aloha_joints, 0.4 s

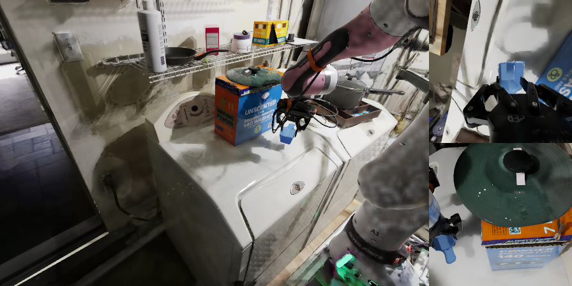R joints -21 -1 -5 -140 0 141 41, 437 -209 67, 2 0 -100, 91 40 2, 59. Camera 1 537 564, 65 -49 -58, -59 -80 2
[-0.372, -0.015, -0.079, -2.449, 0.009, 2.463, 0.708, 0.67]

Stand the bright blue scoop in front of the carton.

[-0.373, -0.035, -0.079, -2.446, -0.001, 2.422, 0.743, 0.21]
